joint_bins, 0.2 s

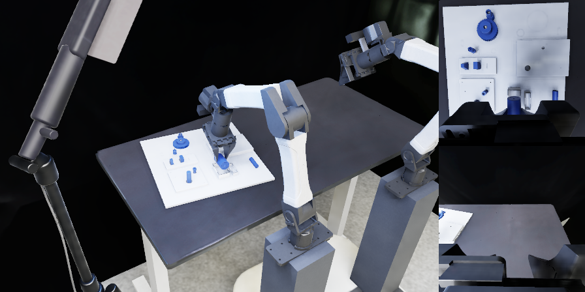R joints 0 72 73 -41 -1 -1, 339 -251 235, 77 0 -64, 1 -100 0, 74. L joints 5 107 83 -50 4 14, 373 280 77, 29 -4 -96, -17 -99 -1, 28. Camera -520 848 886, 69 -43 -58, -53 -85 0

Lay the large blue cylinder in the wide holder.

128 128 128 128 128 128 255 128 129 125 133 128 128 0
